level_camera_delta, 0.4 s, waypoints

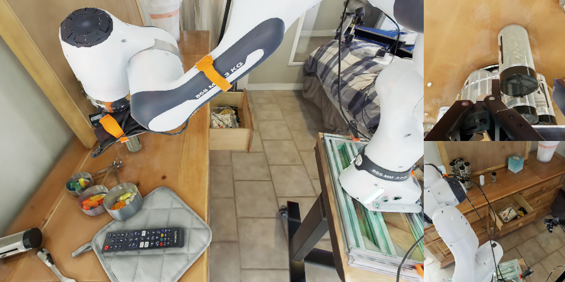R -255 370 461, -25 87 43, -87 0 -50, 55. Camera 485, -1 69 73, 100 2 0

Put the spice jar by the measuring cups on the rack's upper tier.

R488557529500482500533
